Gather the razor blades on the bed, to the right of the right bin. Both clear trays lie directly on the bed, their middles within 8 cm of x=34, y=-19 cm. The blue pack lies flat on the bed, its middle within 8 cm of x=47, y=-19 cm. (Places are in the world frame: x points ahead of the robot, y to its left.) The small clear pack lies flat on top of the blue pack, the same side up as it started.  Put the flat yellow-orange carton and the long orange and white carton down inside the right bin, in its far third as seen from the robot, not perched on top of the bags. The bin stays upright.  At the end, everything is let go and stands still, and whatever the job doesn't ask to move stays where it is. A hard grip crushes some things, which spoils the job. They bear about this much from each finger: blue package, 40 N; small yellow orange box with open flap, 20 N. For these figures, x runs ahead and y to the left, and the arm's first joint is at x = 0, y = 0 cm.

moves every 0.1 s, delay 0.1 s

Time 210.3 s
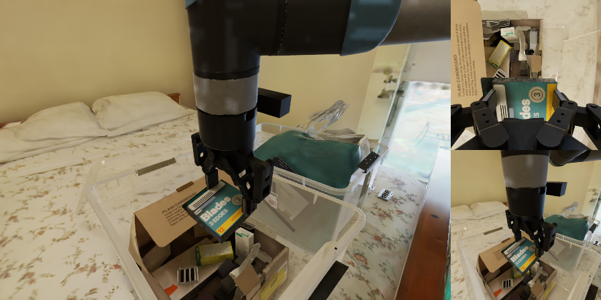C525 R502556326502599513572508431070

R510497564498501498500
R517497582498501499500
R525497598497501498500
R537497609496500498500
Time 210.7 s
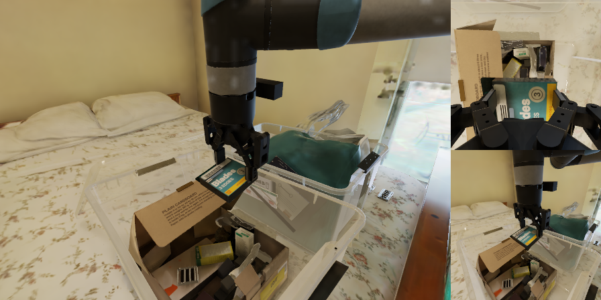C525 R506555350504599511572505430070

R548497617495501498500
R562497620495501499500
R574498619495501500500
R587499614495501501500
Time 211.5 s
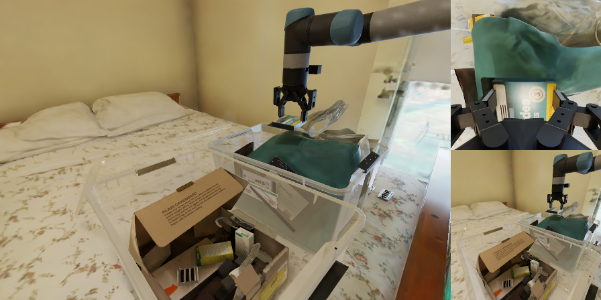C525 R561554432504600500570497429070

R614506555497501504500
R611508542498501504500
R605508529499501504500
R597509519499501504500
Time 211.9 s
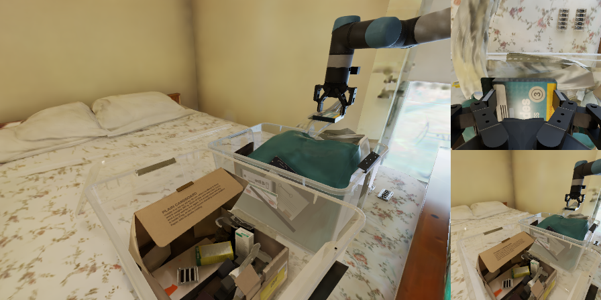C525 R602556452500600496569497428070

R588509510499501504500
R576509504500501504500
R563508499500501503500
R550507497
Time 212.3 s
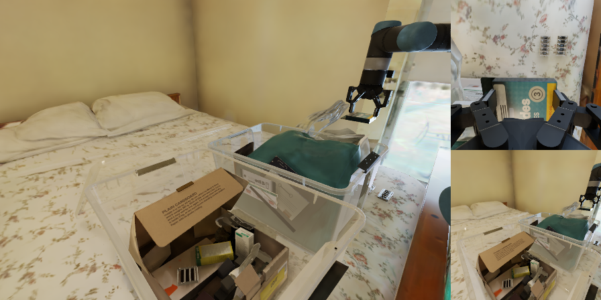C525 R633559456495600496568500427070

R536506497500500502500
R521504497
R508502498
R502501499
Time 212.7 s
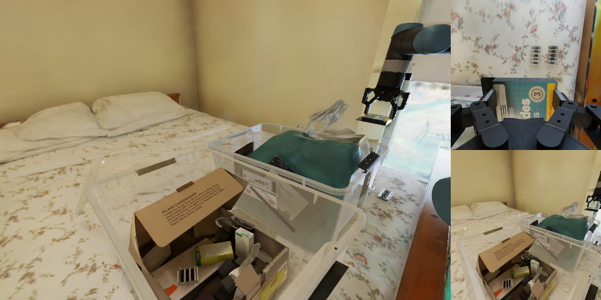C525 R646560455492600496568502427070

R500502499
R500502499
R500502499
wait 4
R499505503
R499520512
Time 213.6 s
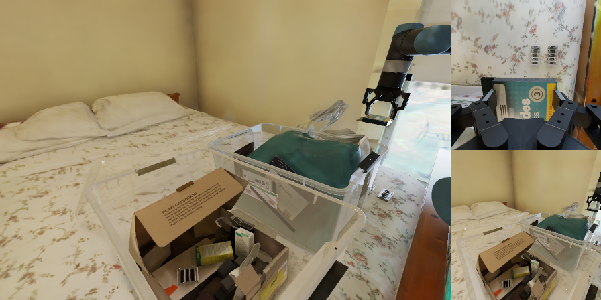C525 R646561455492600496568502427070

R499543524
R498566533
R496583536
R494594532
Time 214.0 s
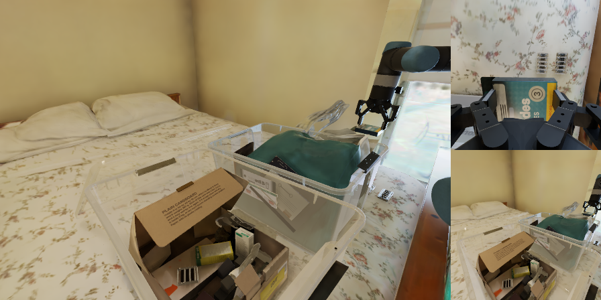C525 R646573462492600496568502427070

R493600525
R492600516
R492594507
R493581499
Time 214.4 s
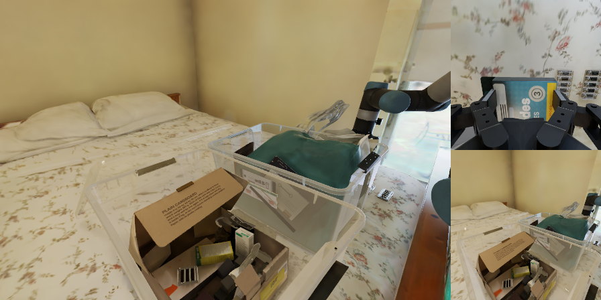C525 R644612473493600496568502427070

R494563495
R495540495
R497519497
R499506498
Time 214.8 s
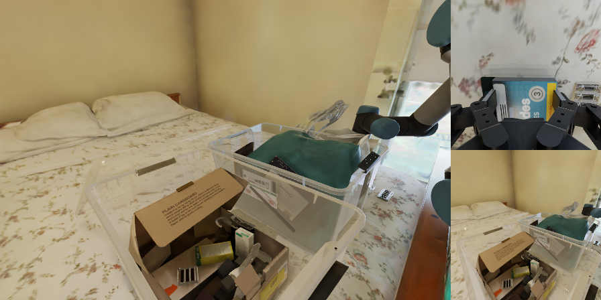C525 R642633472493600496568502427070

R499502499
R499502499
R499502500
R499502500
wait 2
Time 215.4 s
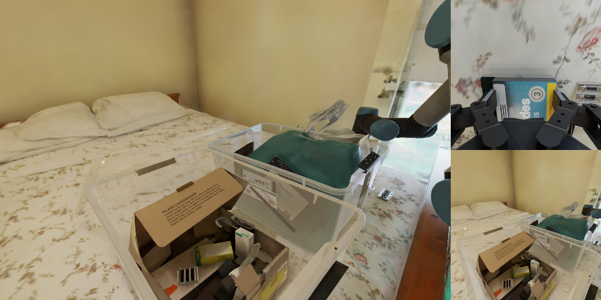C525 R642634472492600496568502427070

hold
R500501500
R500502500
R500503500
R500502500
R500502500
R500502500
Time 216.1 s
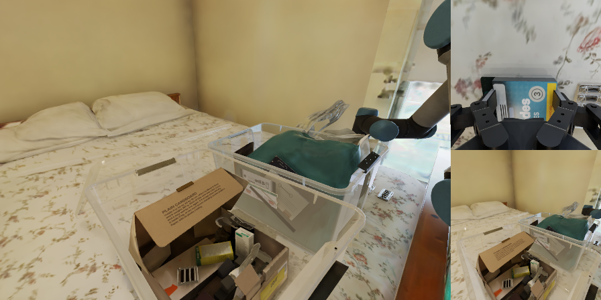C525 R642635472492600496568502427070

R500503500
hold
R500502500
R500502500
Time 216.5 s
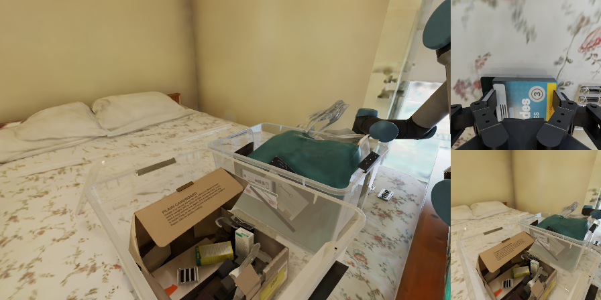C525 R642635472492600496568502427070

R500503500
R500503500
R500503500
R500503499
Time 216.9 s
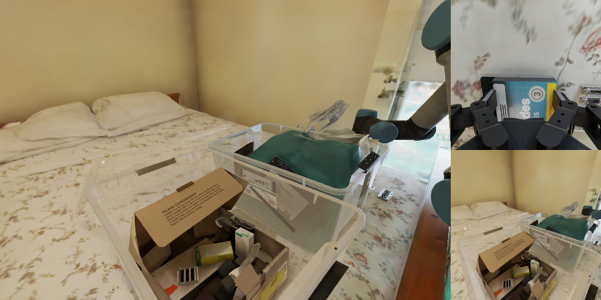C525 R642636472492600496568502427070

R500503499
R500503499
R500503499
R500503499
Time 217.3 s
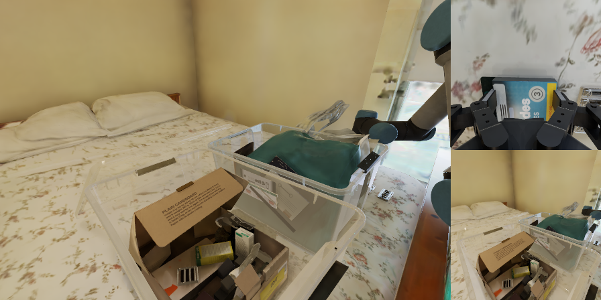C525 R642637472492600496568502427070

R500503499
R500500500
hold
hold
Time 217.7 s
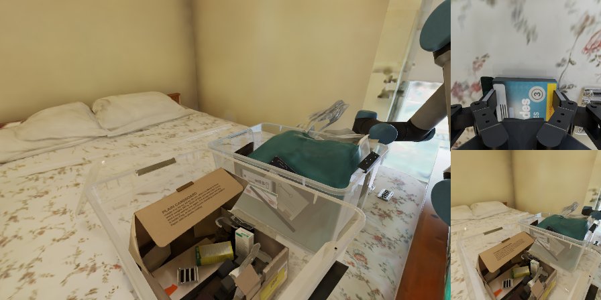C525 R642638472492600496568502427070

hold
R500500500500500500515
R500500500500500500515
R500500500500500500515
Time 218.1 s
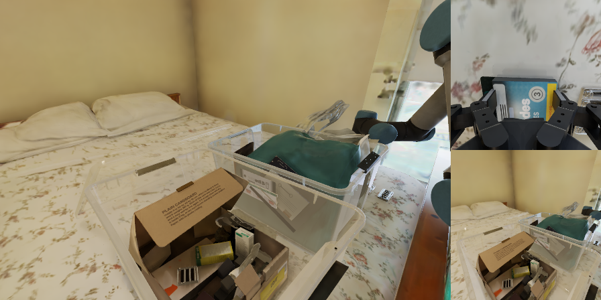C525 R642637472492600496568502427076

hold
hold
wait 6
R500485500
R500470500
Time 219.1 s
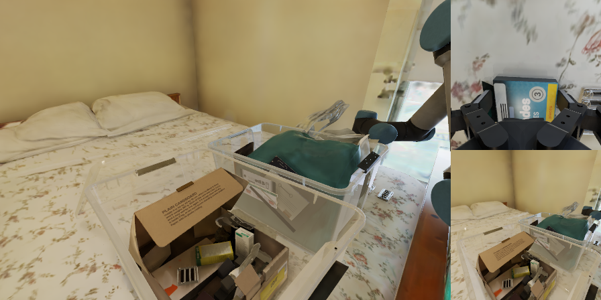C525 R641637472492600496568502427085

R502450495501493499500
R503442490502485499500
R504436486503479499500
R504437485502479499500
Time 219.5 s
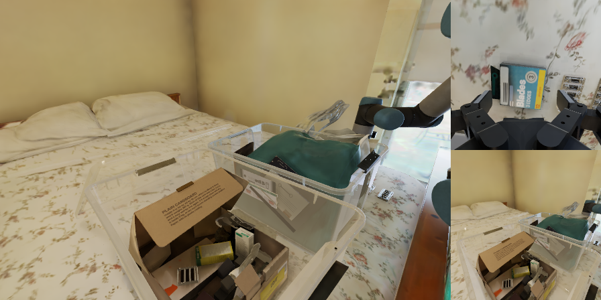C525 R642620470494600496576502435085

R505437485502480498486
R505437485502480498486
R505436485502480498486
R505436485502479499500
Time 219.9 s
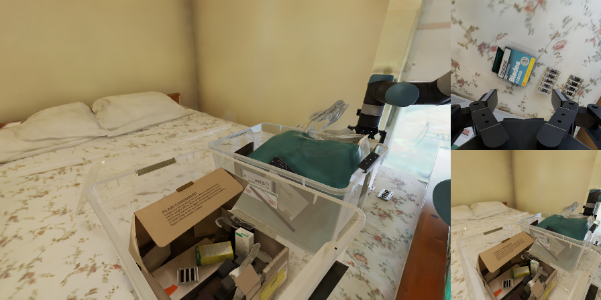C525 R644598464496600497590502457071

R505435486502480499500
R505436486503480499500
R505435486503480498500
R505436486502479498500
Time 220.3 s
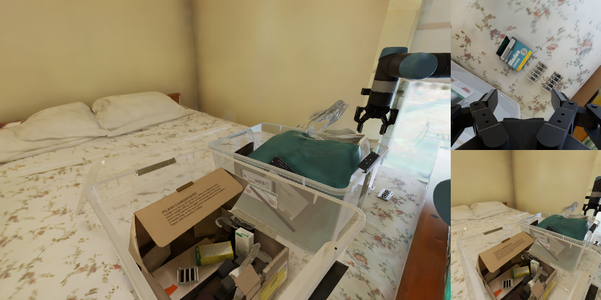C525 R645575458498600498598501481071

R503458492501487499500
R502481497501495500500
hold
hold
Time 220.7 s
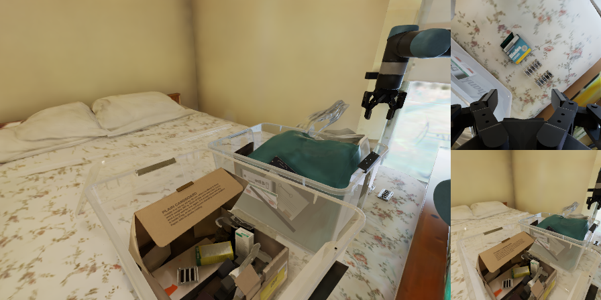C525 R646562455499600499600501496071

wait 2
R498499500500498499500
R490500500500493499500
R479499501500486498500
R466499502501479498500
R455498502501473497500
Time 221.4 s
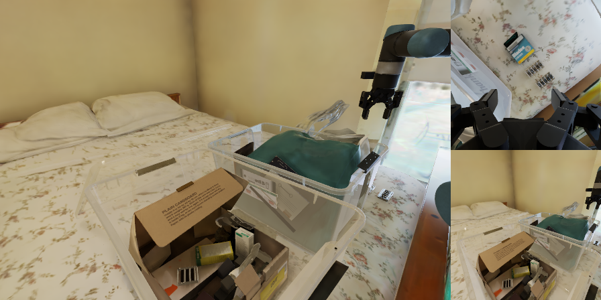C525 R641561455501600500600499507071

R443499499501467496500
R433498495501461495500
R422499490502456494500
R414499484502452494500
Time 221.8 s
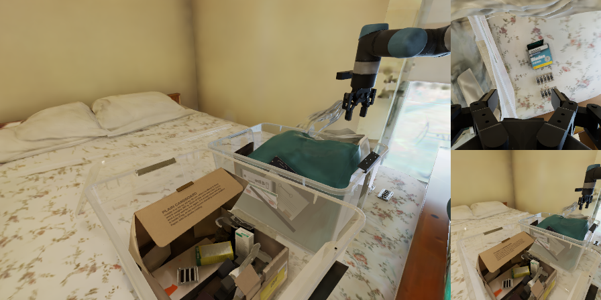C525 R620561454505600503588494548071

R407499476502448493500
R401499466502445493500
R397500454503443492500
R396501443503443492500
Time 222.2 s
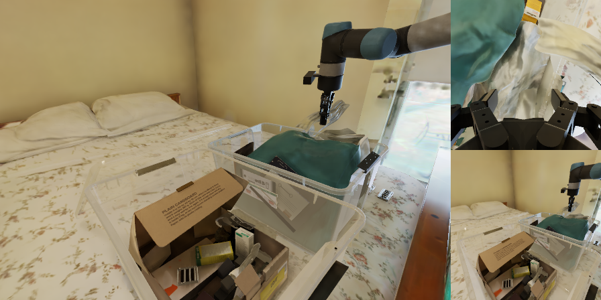C525 R586560444509599511538486591071

R397502431504442491500
R399502420504442491500
R405503409504442491500
R412503401505444491500
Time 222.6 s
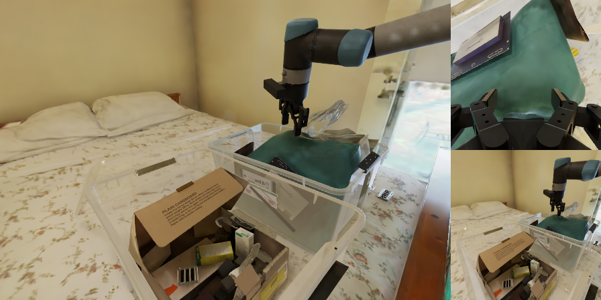C525 R549560418508597523465481592071

R422504394506445491500
R432504390506448491500
R443504389506451491500
R454505391506455492500
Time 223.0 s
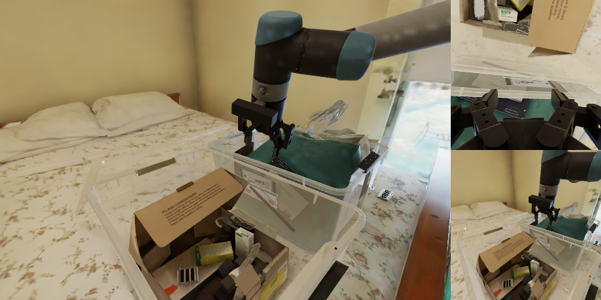C525 R522561379499595532413483547071

R464505396507459493500
R474505405506464494500
R481504417506469495500
R487504432504475496500
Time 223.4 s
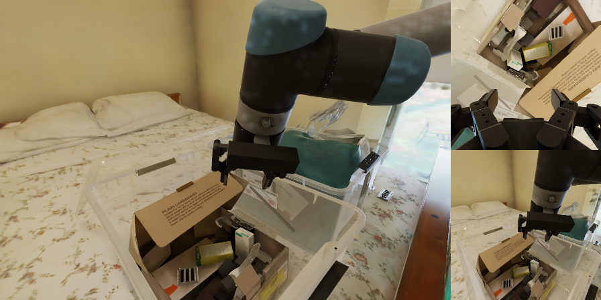C525 R509562342490592537401490497071

R492504449504482497500
R495503469502489498500
R498502486501495499500
R498501497
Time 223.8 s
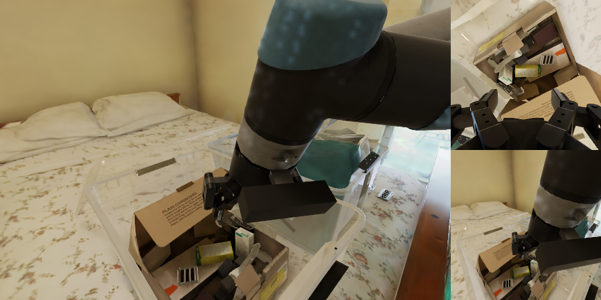C525 R507563325485591538403494476071

R499502499
R499502499
R499502499
R499502499
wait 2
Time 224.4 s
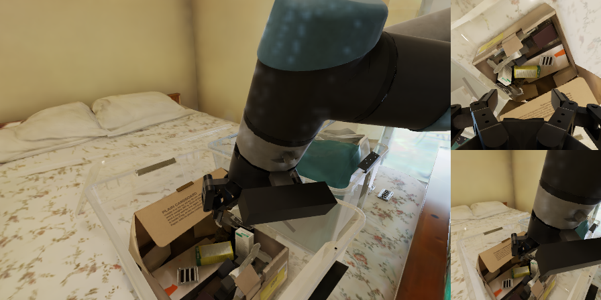C525 R507563324485591538403494475071

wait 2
R492512503
R473542510
R453583519
R443616528
R449629533500501500500
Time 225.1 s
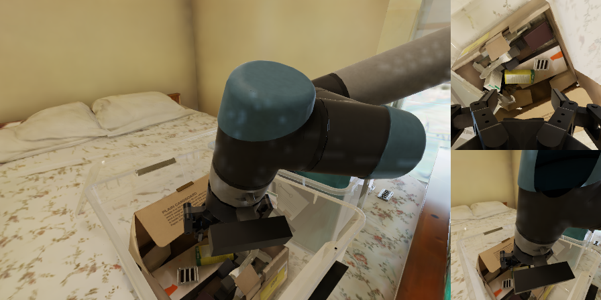C525 R496582328484591538403494475071

R463618531
R479583522
R492539511
R498510504
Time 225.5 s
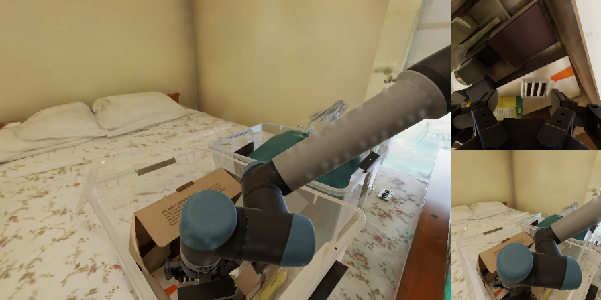C525 R483620338485591538403494476071

hold
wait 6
R497503504
R494506507
R491509509
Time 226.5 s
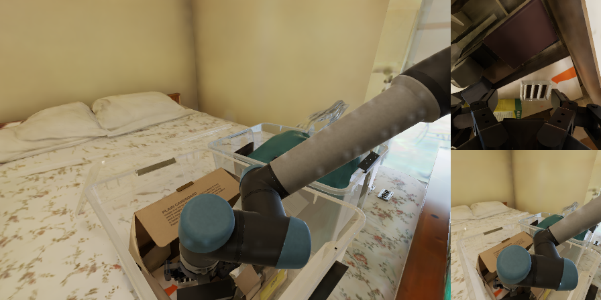C525 R482622339485591538403494476071

R491509508
R491509508
R491509509
R493509507
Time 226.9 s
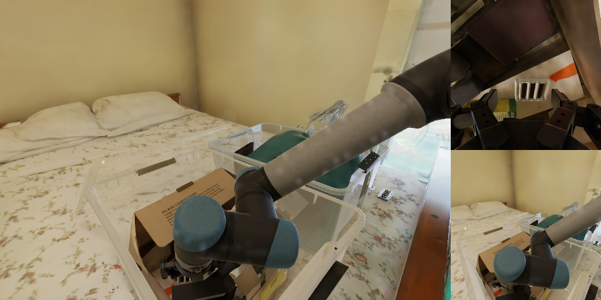C525 R479625342485591538403494476071

R496509505
R498508503
R498508503
R498506502500501500460
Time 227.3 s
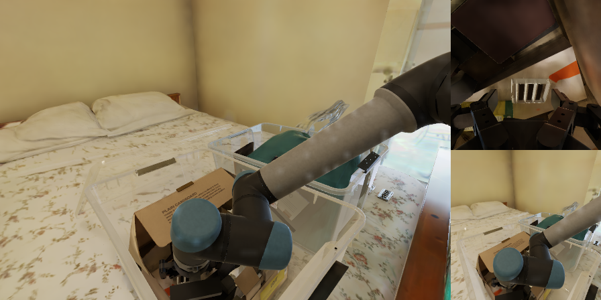C525 R478628344485591538403494476071

R499503501500501500460
R499500500500501500460
R500501500500500500460
R500501500500500500460
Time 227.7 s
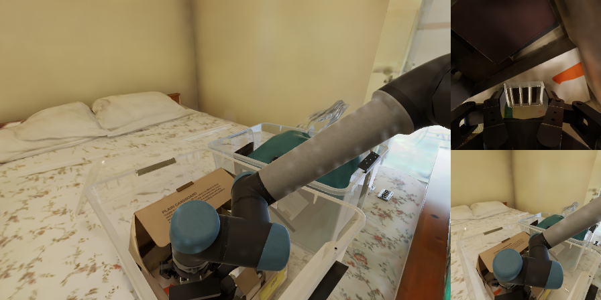C525 R477629344485591538403494477048

R500501500500500500460
R500501500500500500460
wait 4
R502494497
R503487494
R508482490
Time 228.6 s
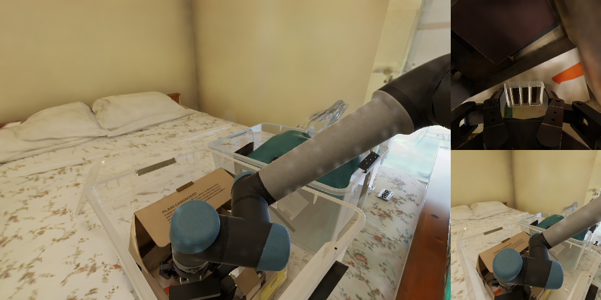C525 R478628344485591538403494477048

R511480487
R514480485
R513479485
R516469486
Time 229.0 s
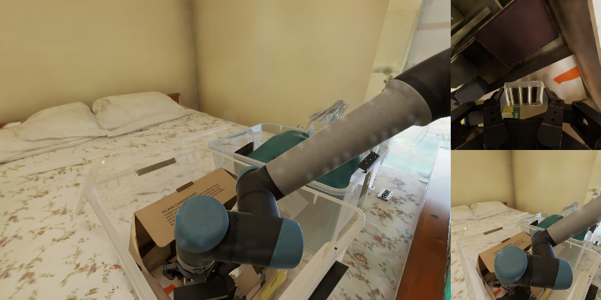C525 R482623339486592538403494477048

R520457487
R522449488
R522449488
R521450486500496501490
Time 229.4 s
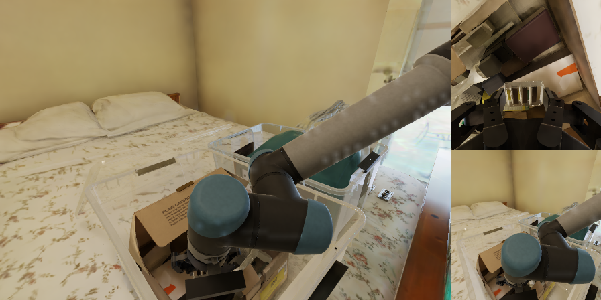C525 R489610335486592538403494477048

R521450485500492501490
R520450485500489501490
R520450485500489501490
R517447490500485501490
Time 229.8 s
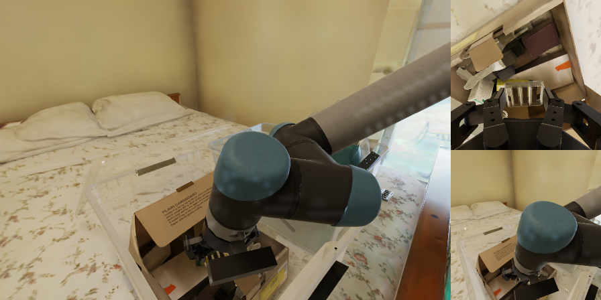C525 R496593330482591536406494468048

R514443496500482500490
R511441500500480500490
R511441501500480501490
R512441501500480501490
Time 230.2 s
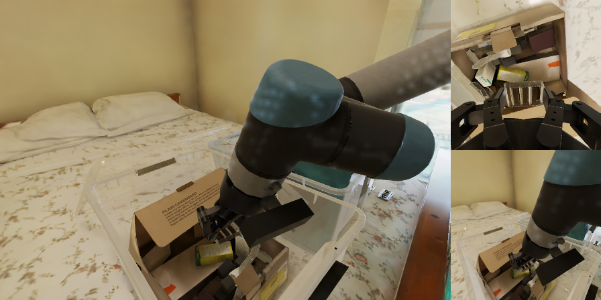C525 R501574329474592531415494448048

R512441502500480501490
R508461501500487500490
R504481500500494501490
R501495500
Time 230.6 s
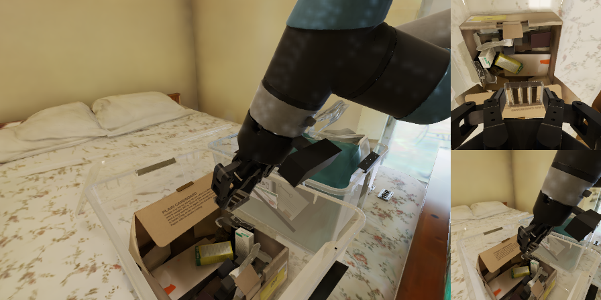C525 R504558329468592525428494431048

R501495500
R500495500
R501495499
R500496500
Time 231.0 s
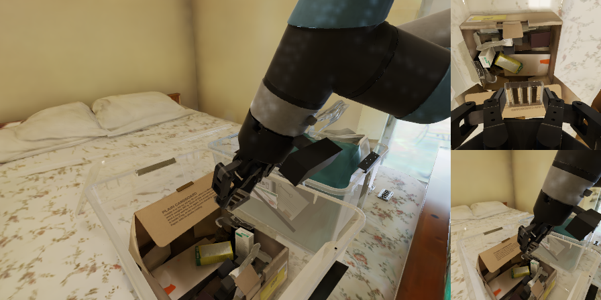C525 R504558329468591525428494431048

R500497500
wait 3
R501499503
R502499513500500499490
R505500529500500498490
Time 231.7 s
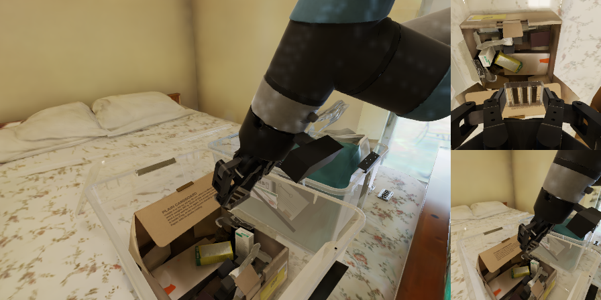C525 R504557330468591525428493431048

R509500546500500496490
R514500561500499496490
R519500573499499495490
R526501583498499495490
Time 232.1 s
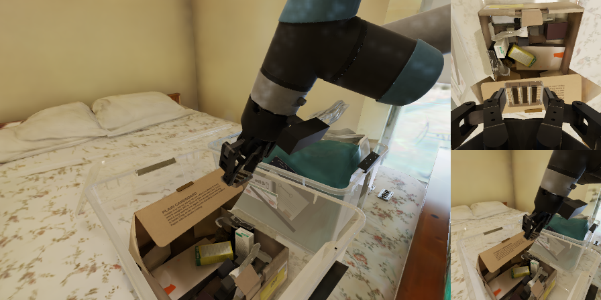C525 R508556347471593525428496430048

R534500590498499494490
R543500595498498495490
R552500597497498495490
R561501597496498496490
